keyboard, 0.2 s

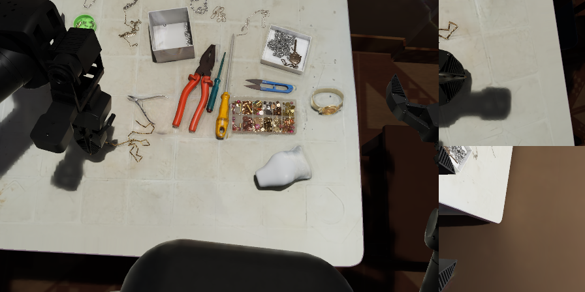R 356 702 311, -22 26 94, 97 -2 23, 94. L -251 802 185, -13 92 -37, -96 -2 27, 2. Camera 863, 0 97 22, 100 0 0

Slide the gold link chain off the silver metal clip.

L> a17 r4 s23 k5 e3 j1 x2
